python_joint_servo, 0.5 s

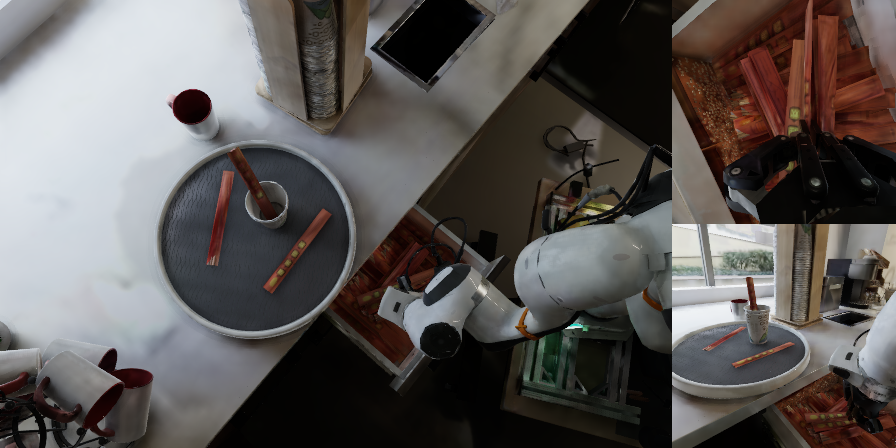R joints 22 8 -4 -152 -48 153 24, 389 96 -72, 12 -32 -94, -60 73 -33, 4. Camera 524 262 1131, 6 -23 -97, -97 -26 0
arm.servo_j([0.384, 0.144, -0.064, -2.646, -0.837, 2.664, 0.422])
arm.gripper.move(0.004)

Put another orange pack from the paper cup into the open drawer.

arm.servo_j([0.374, 0.151, -0.062, -2.643, -0.877, 2.694, 0.456])
arm.gripper.move(0.000)
